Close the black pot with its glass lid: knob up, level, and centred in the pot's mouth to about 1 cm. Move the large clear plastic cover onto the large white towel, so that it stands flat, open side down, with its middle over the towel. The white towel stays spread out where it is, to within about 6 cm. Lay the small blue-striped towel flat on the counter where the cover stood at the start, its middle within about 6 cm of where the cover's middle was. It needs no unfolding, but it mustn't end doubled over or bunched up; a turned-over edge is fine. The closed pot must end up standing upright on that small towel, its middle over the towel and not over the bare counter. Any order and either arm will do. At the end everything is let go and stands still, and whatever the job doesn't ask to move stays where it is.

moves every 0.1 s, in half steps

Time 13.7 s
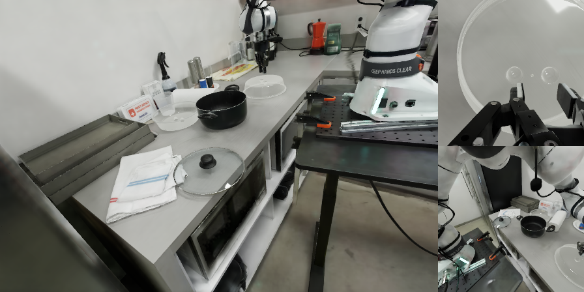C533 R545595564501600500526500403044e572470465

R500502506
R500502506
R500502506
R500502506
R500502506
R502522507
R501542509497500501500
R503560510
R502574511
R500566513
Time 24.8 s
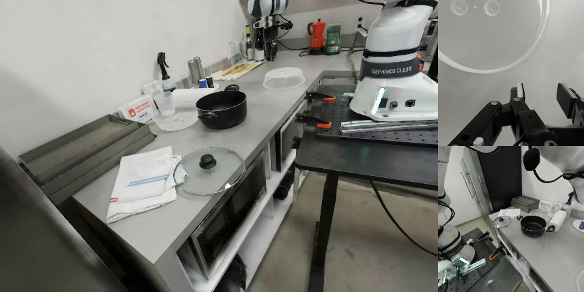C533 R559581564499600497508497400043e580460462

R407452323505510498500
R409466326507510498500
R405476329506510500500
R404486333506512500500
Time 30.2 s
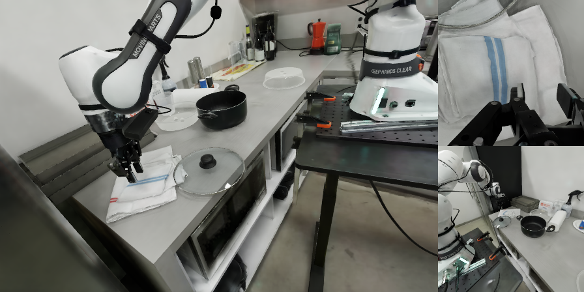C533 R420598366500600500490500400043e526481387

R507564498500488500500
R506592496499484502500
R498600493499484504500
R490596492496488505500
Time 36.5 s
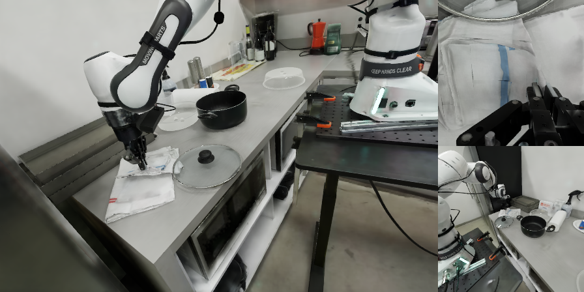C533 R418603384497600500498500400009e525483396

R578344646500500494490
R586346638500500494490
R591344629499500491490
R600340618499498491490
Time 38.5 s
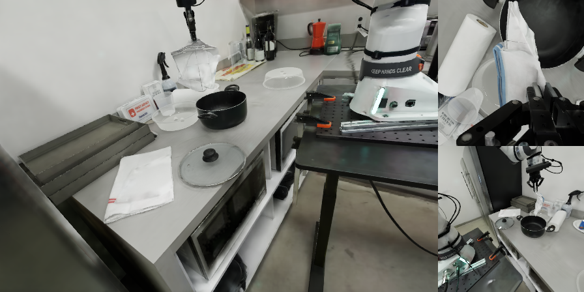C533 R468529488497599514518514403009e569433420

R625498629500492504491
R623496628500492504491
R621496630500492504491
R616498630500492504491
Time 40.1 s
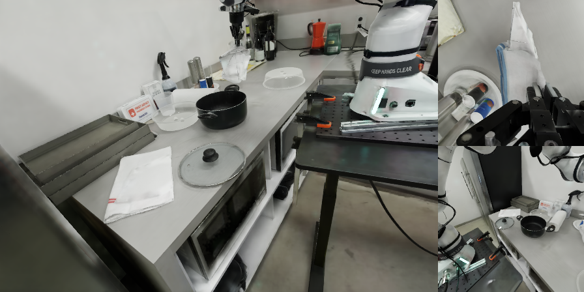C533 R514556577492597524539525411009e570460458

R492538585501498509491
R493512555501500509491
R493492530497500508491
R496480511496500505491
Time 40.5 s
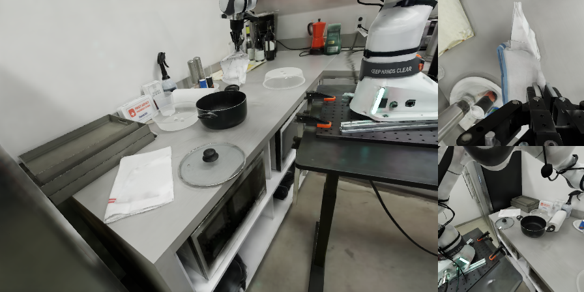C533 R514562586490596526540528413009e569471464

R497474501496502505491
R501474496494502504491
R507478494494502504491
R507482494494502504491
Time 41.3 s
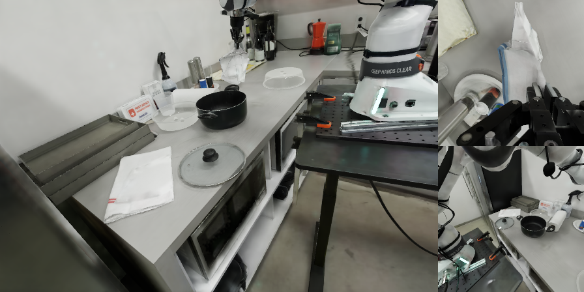C533 R513559587488596525538527412009e570472465

R499500491
R500502494
R504502495
R504502495
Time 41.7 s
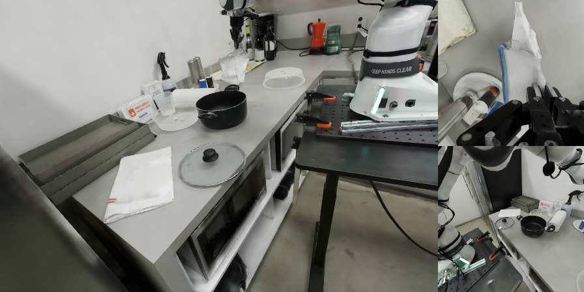C533 R513559586488596524538527412009e570471465

R503500497
hold
hold
hold
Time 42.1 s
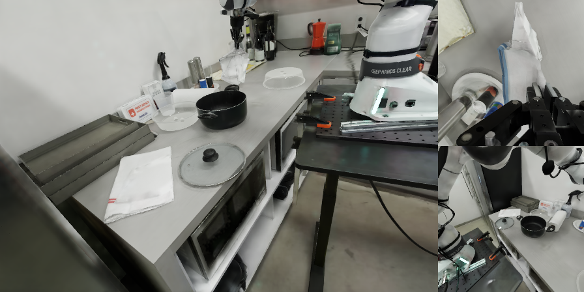C533 R514559586488596524538526411009e570470464

hold
R499502504
R499502504
R499502504
R499500504
R506510489501500498491
R512520473
R525536443495500496491
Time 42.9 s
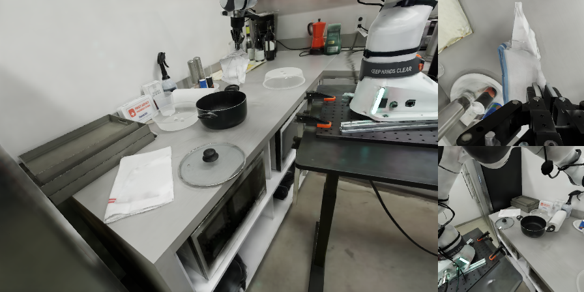C533 R514561584488596523538526411009e570469464

R534546419493500495491
R544550399489500494491
R547550389489500494491
R549550384489500494491
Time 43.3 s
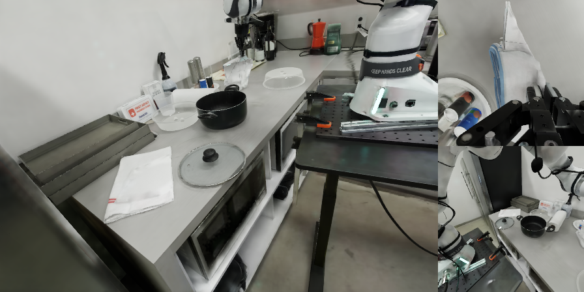C533 R520570573490598519539521410009e571462460

R550552382489500494491
R549556384489498494491
R548562388491498495491
R543568394491498495491
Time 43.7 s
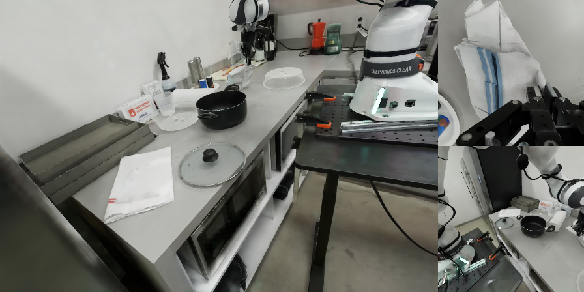C533 R526580557493599513539515409009e573456457

R541572400491500495491
R537576405491500495491
R534580412491500495491
R530584419491500495491
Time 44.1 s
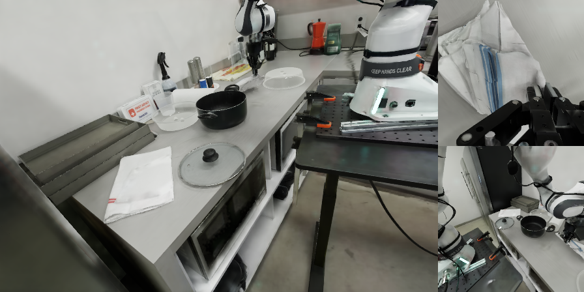C533 R532591545496600508539510409009e573455456

R528588425491500495491
R522596434491500495491
R520606441491500497491
R515602452492500497491
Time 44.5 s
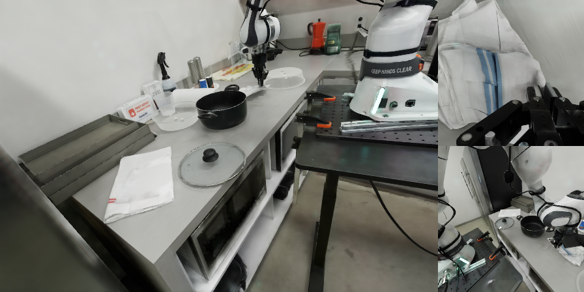C533 R537605532499600502540503408009e572457457

R512594462494500498491
R507574475
R504558482496500499491
R500536494
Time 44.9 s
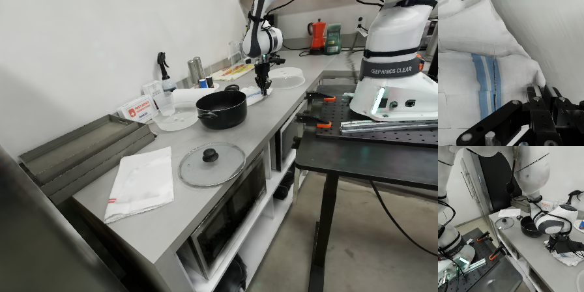C533 R540615526501600500540500408009e571462460

R496522500
R493514506
R493514506
R493514506
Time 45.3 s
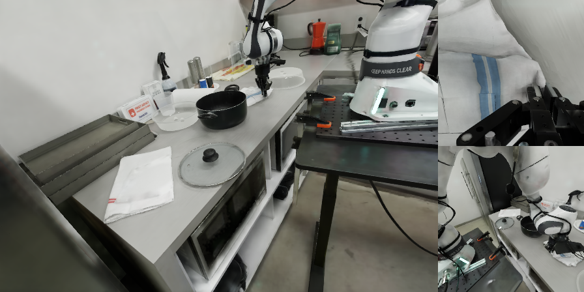C533 R540616526501600499540499409009e570462460

R493514506
R495512507
R497510508
R498506506
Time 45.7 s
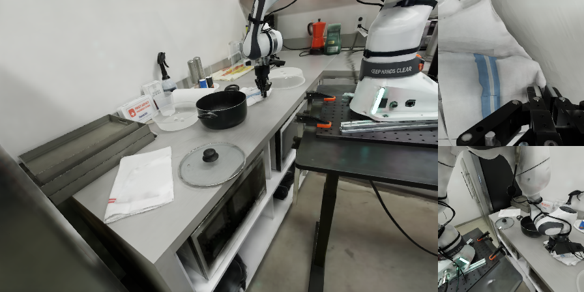C533 R539617526500600499541499409009e571463461

R499504504
hold
hold
hold
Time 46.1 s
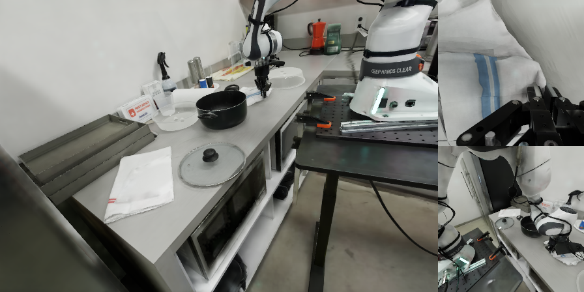C533 R539617527500600499540499409009e571464461

hold
hold
hold
R500498500500500500540
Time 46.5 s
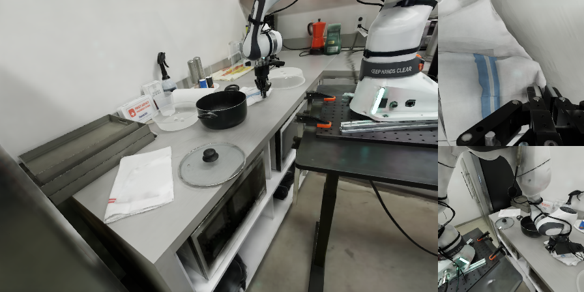C533 R539618527500600499540499408010e571464461

R500498500500500500540
R500498500500500500539
R500498500500500500530
R500498500500500500522
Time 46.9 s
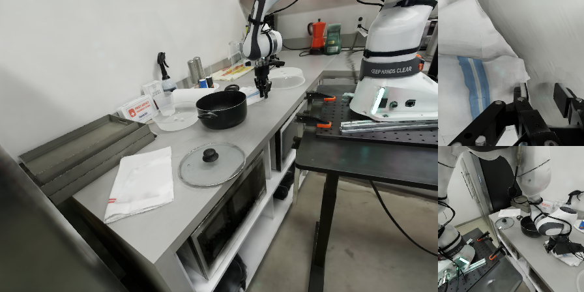C533 R539618527500600499540499408041e571464461

R500498500502500501513
hold
hold
hold
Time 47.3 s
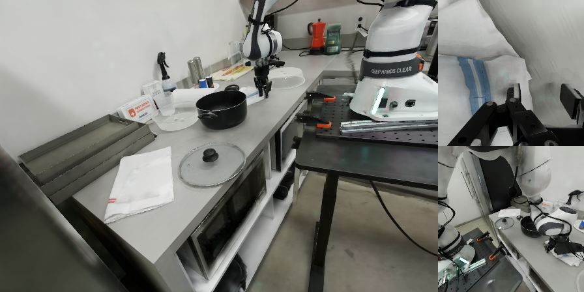C533 R539618527500600500540500408050e571464461

R501498496
R501498496
R501498496
R501498496
R501498496
R501476496
R501454498
R495410490
R492372480
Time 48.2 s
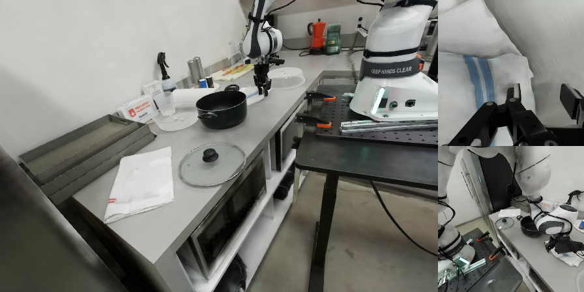C533 R538613528499600502540502408050e572461459

R482336455
R474316431494498498500
R455328396492496497500
R442348368493496495500
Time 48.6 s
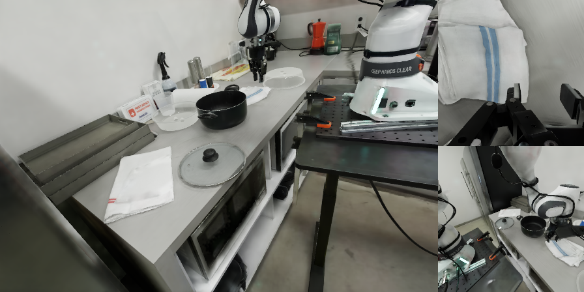C533 R532591523498600502541503409050e575447448

R430400342493496495500
R423442327495496496500
R419476321495498496500
R419492325495498496500
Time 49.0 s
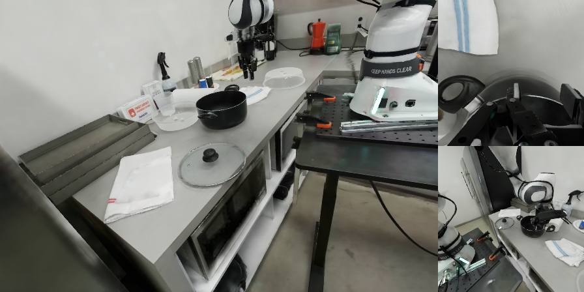C533 R518582499499600500543500410050e574437435

R416498335
R415498343501498498500
R419496355
R424494365
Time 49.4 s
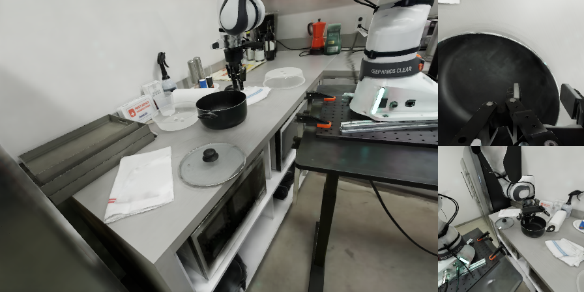C533 R503583474500600499544499410050e570436428

R441492395502498501500
R455492420
R479490458
R495490483
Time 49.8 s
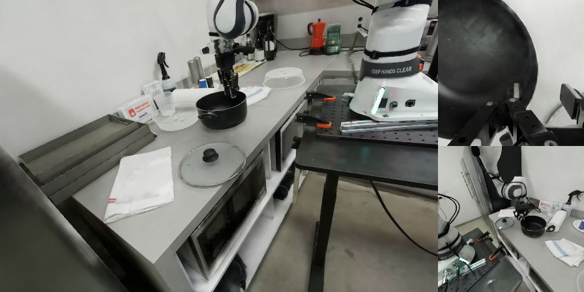C533 R496584462499600499545499411050e567435424

R504490500
R505490504
R506490502
R506490502
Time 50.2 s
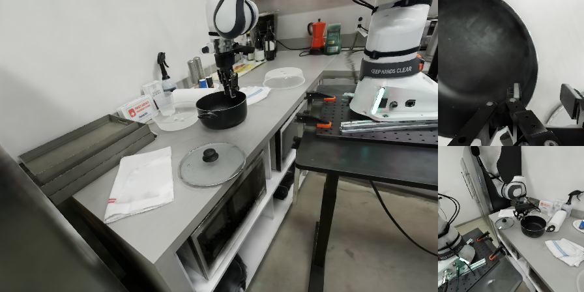C533 R496583462499600499544500410050e567435424

R506494500
R504496500
hold
hold
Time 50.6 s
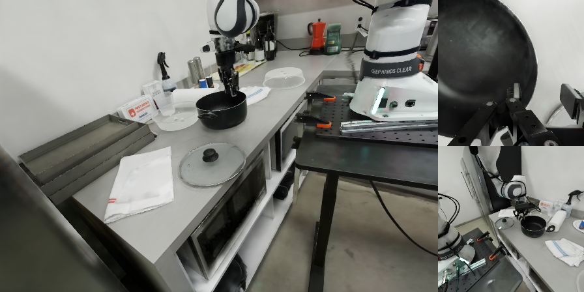C533 R496582462499600500544500410050e568434423

hold
hold
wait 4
R503518499
R503536497
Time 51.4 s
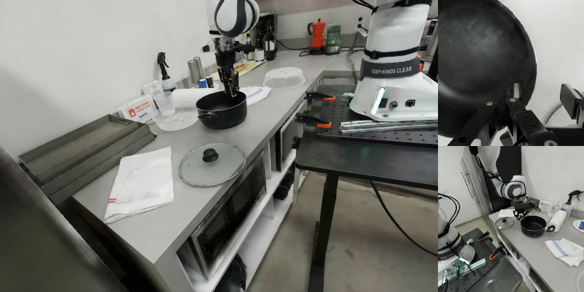C533 R497582462499600500544500410050e567435423

R503568497
R501598496
R496614500
R493620502
